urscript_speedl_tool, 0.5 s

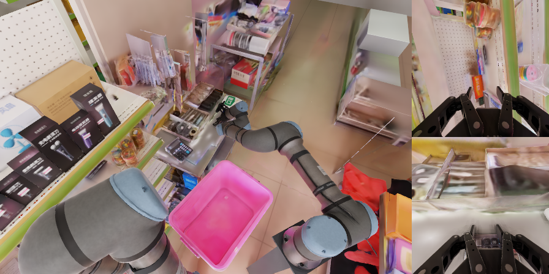R 74 1174 1052, -51 81 29, 49 0 87, 57. L -420 784 313, -80 40 44, 29 91 -31, 66. Camera 1186, 0 79 61, 100 0 0

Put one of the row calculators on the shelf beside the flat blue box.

speedl(in_tool([-0.015, -0.006, -0.012, 0.04, -0.01, -0.05]), a=5) # right
rq_move(91) # right
speedl(in_tool([0.055, -0.006, -0.007, 0.09, 0.12, 0.03]), a=5) # left
rq_move(66) # left
